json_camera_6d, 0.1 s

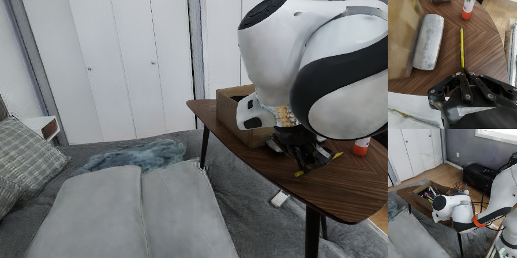R 239 80 496, 45 67 59, 51 35 -78, 6. Camera 319, -5 -91 -42
{"arm": {"position": [0.239, 0.080, 0.496], "rotation": [0.731, -0.656, 0.189, 0.515, 0.348, -0.784], "gripper": 0.006}}

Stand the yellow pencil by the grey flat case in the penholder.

{"arm": {"position": [0.225, 0.001, 0.467], "rotation": [0.820, -0.526, 0.228, 0.468, 0.385, -0.796], "gripper": 0.000}}
